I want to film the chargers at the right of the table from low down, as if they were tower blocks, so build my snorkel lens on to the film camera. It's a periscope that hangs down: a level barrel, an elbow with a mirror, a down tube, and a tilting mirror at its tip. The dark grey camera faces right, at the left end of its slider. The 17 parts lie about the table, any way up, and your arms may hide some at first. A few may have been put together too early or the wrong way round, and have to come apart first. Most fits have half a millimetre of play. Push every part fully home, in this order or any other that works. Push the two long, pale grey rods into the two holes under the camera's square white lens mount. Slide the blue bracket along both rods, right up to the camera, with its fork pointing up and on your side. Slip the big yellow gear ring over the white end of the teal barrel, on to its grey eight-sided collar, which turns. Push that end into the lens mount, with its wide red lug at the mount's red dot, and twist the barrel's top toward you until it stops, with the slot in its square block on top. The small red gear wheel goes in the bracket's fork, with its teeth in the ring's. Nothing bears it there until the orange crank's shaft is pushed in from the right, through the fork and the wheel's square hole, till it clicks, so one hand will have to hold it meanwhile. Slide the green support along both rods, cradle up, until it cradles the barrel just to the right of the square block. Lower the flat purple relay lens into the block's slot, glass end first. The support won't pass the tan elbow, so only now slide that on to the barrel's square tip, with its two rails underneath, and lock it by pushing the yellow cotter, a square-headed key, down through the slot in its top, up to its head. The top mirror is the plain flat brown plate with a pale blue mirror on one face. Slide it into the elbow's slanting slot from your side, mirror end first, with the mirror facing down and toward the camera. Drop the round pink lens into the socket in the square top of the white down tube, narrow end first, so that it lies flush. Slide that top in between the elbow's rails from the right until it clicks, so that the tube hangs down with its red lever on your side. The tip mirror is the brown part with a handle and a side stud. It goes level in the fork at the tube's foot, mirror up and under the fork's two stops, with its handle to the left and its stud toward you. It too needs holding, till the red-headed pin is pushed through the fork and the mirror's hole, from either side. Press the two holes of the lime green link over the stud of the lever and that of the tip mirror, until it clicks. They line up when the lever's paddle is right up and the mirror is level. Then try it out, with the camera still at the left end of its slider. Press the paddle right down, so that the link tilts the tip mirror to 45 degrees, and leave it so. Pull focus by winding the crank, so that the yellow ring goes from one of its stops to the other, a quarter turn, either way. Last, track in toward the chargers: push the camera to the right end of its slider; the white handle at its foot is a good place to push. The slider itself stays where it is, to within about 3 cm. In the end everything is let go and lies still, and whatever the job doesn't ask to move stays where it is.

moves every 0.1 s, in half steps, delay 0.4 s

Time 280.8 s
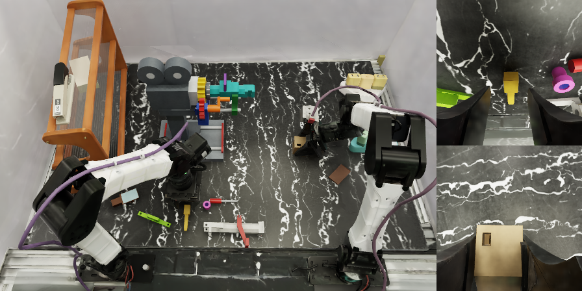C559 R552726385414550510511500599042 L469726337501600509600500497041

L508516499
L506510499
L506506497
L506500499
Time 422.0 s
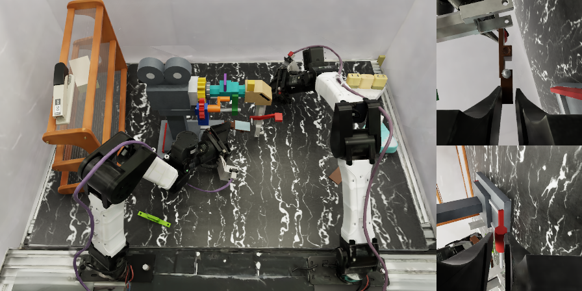C559 R525713422414547522548588499014 L502708393579519558476597501013

R504500500
R504500500
R504500500
R504500500
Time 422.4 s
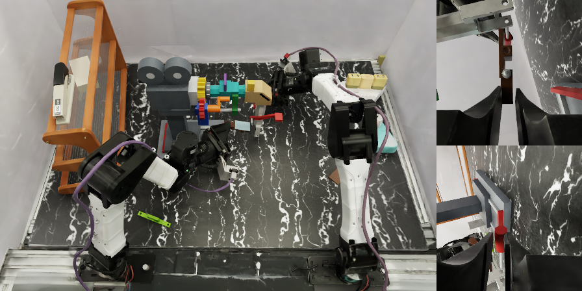C559 R523714422414546520547588499014 L502708393579519558476597501013

hold
L506502495502492500490
L509502491502488500490
L511504491504482500490
L513502487504478498490
L511502487506476497490
L507500489504474496490
L499498494504478496490
L494496499501484494490
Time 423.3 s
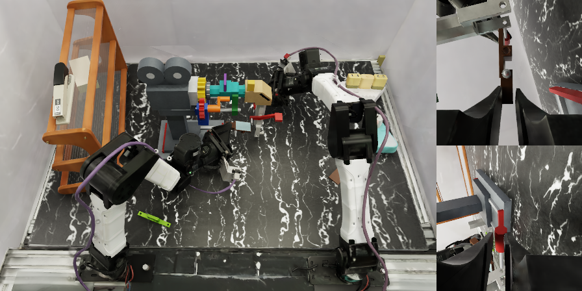C559 R523714421414546520547588499014 L503708392577519561475597501013

L492494503501488494490
L494494501501492494490
L496494498499494494490
L500496496499496494490
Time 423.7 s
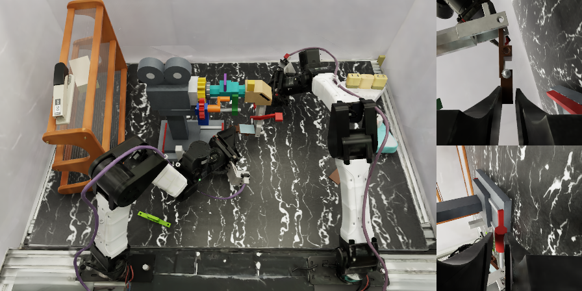C559 R523714421414546520547588499013 L506709390572519567473596501013

L500496496
L502498496
L500500496
L500504496
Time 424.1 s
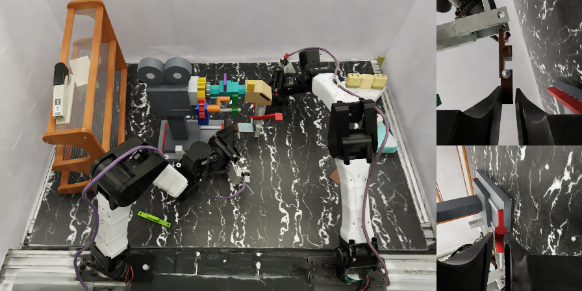C559 R523714421414546520547588499014 L505709391570518569474597501013

L500506496
L500506496
L498506496
L498506498
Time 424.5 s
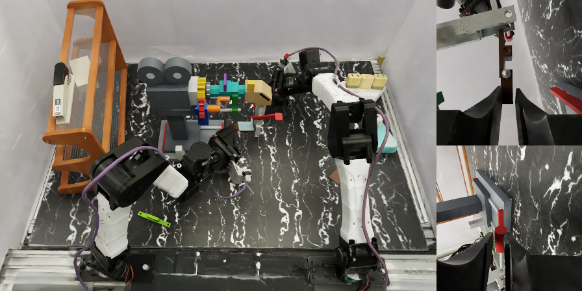C559 R523714421414546520547588499014 L505708391569516570477597501013

L498506498
L498506498
L498506498
L498504498
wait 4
L506500501
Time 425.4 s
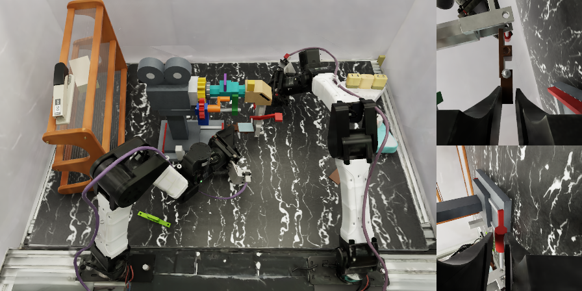C559 R523714421414546520547588499013 L505708391569517570476597500013

L510502501
L518502500
L518502500
L516496502
L511488505
L511484507
L511484507
L511484507
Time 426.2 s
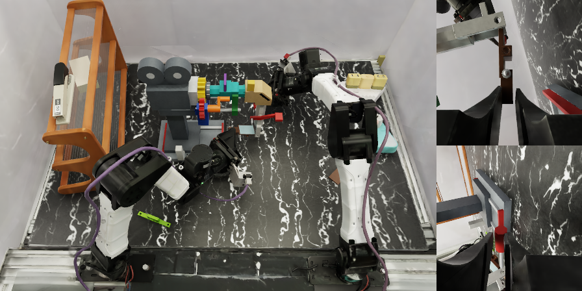C559 R523714421414546520547588499013 L506711390569519570475597499013

L509488505
L504496502
hold
hold
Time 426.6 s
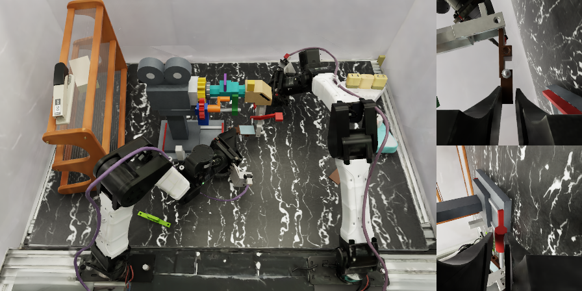C559 R523714421414546520547588499013 L506710390569518570475597499013

hold
L500502496
L501502492
L501502492
L499502494
L498502496
L498502496
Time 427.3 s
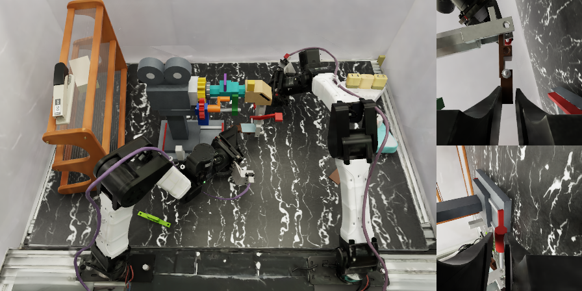C559 R523714421414546520547588499013 L507709390569517570476597501013

L498502496
L498502496
L498502496
L498502496
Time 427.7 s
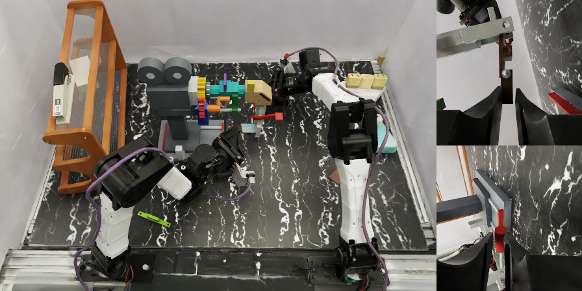C559 R523714421414546520547588499013 L507709390569517570476597501013

L498502496
L498502496
L498502496
L498502496
L498502496
L498502496
L498502496
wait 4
L502496502
L502496502
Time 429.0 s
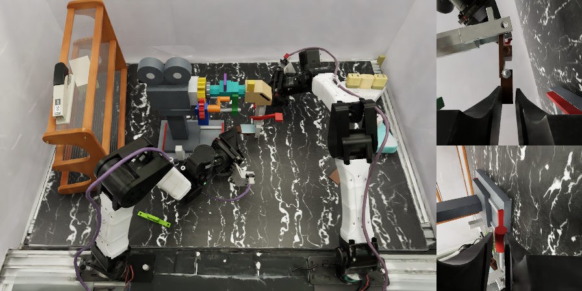C559 R523714421414546520547588499013 L507709390569517571476597500013

L502498504500504500490
L503500506498508500490
L505500508496512500490
L507498509496516498490
L509496511496518498490
L513492513496520498490
L515488512498522496490
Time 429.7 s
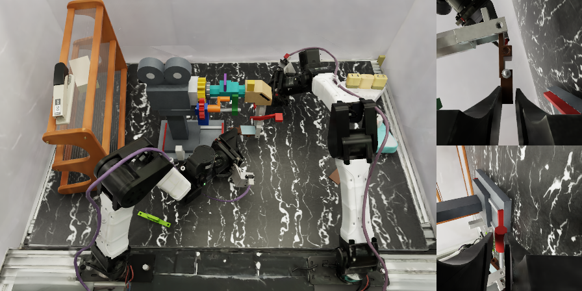C559 R523714421414546520547588499013 L507710389569518570475597499013

L520482514498522496490
L516474516501516494490
L512472517504510496490
L510472515506506495490
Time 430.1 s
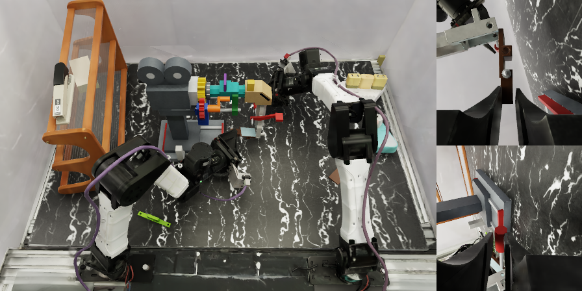C559 R523714421414546520547588499013 L507712389573521565474597497013

L506474515508504495490
L504472518508502495490
L504472518508502495490
L502474518508500495490
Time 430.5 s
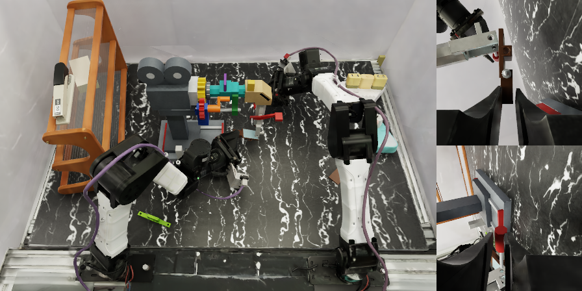C559 R523714421414546520547588499013 L509713389578524558474596495013

L504474514508500495490
L503476510509500495490
L505476508509500495490
L503478508508500495490
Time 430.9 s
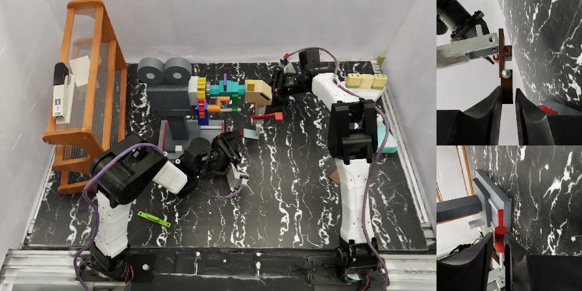C559 R523714421414546520547588499013 L509713389578524557474596495013

L503478508508498495490
L503480506508498495490
L502482504508498495490
L500482504506498495490
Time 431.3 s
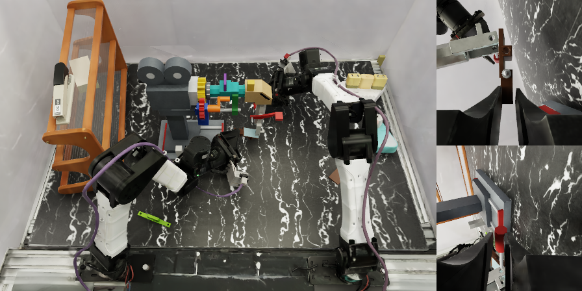C559 R523714421414546520547588499013 L509713390579524557474596495013

L500484504506498495490
L500486504506498495490
L500488504
L502490502
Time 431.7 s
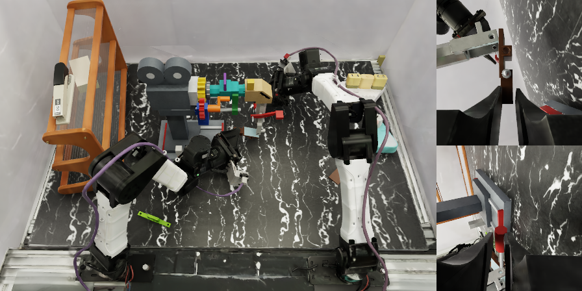C559 R523714421414546520547588499013 L509712390579524557474596496013

L502490502
L502492502
L502492502
L502494502
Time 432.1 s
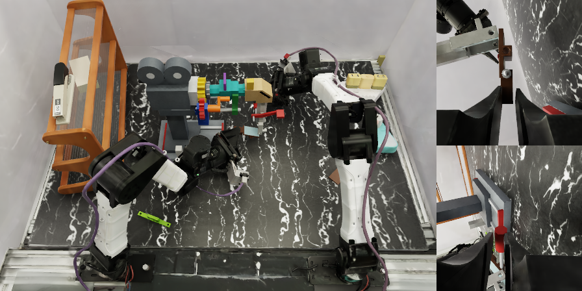C559 R523714421414546520547588499013 L509711391579522557475597497013

L502496500
L494496503502498496490
L488498503501496494490
L484498504501496494490
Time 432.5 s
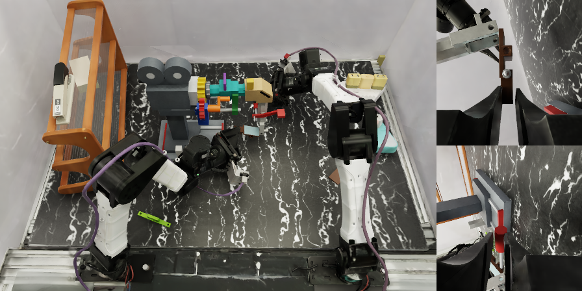C559 R523714421414546520547588499013 L509711391579522557475597498013

L479492506501494490490
L473484509502492486490
L473484507502492486490
L476492503501494490490
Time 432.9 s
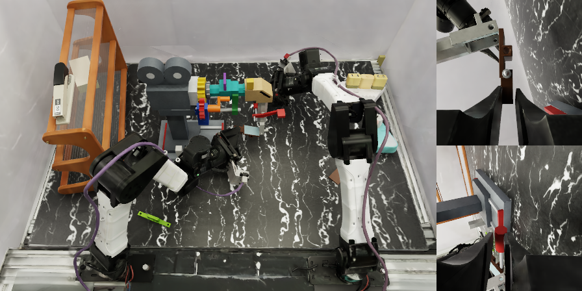C559 R523714421414546520547588499013 L509711391579521558476597498013

L487542489485500506490
L490554485481502508490
L490554485481502510490
L490554485481502510490
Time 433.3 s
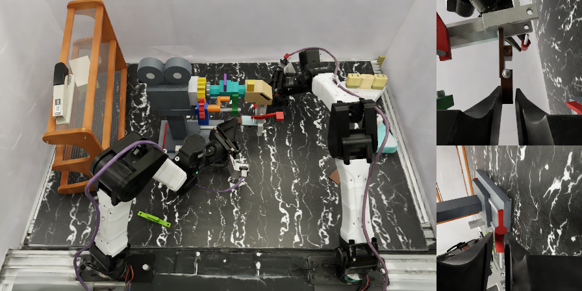C559 R523714421414546520547588499013 L507703394578507562485599507013

L490552485483502510490
L493546489485502510490
L495542491485502510490
L495540492485502510490
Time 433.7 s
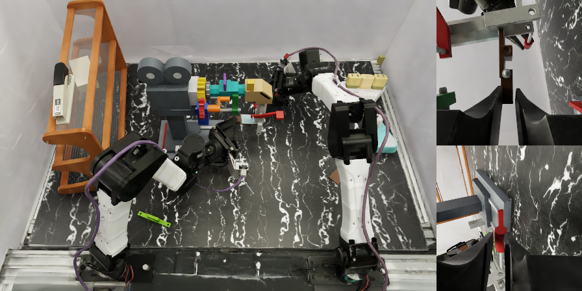C559 R523714421414546520547588499013 L507703394578507563486599506013

L495540492487502510490
L497536494489502509490
L498528496491500507490
L500520498492500505490
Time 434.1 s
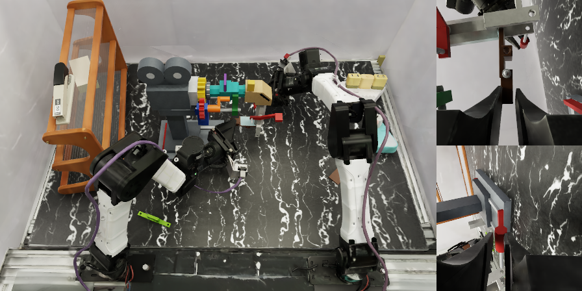C559 R523714421414546520547588499013 L506704393578508562486599505013

L500512500
L500506500
hold
hold
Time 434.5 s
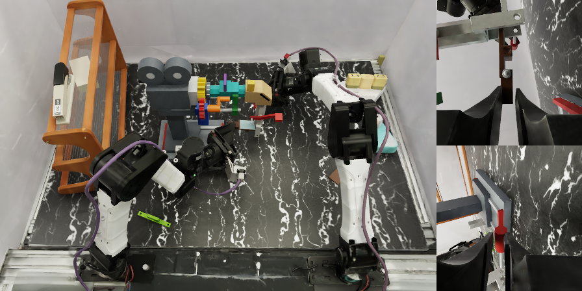C559 R523714421414546520547588499013 L506707392578512561484599501013

L500496500
L500496500
L500496500
L500494500
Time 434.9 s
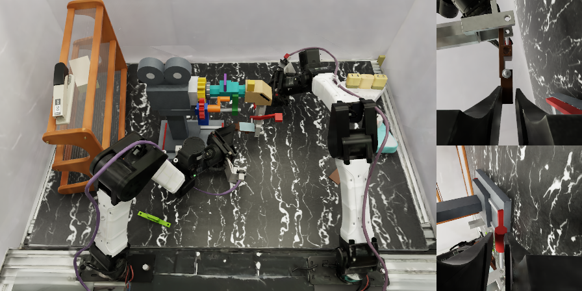C559 R523714421414546520547588499013 L506709392578515561482598498013

L500496500
L500496500
L500496500
L500496496504494504490
L499496492505490508490
L497494490509484511490
L499490488512482513490
L501490492511486511490
L498492496507490509490
L496494500505494508490
L498494498505496506490
L500496498505498506490
